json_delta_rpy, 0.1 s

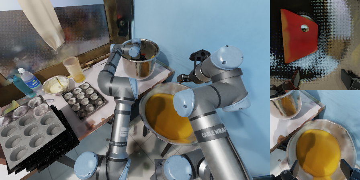R 372 -287 415, 49 -1 -87, -1 -100 1, 88. L 787 24 73, -21 6 -98, -76 -64 13, 88. Camera -106 -22 911, 64 3 -77, 4 -100 0

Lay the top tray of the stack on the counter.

{"left": {"position": {"x": 2.1, "y": -4.1, "z": 22.2}, "rotation": {"roll": -0.6, "pitch": -1.9, "yaw": -0.1}}}
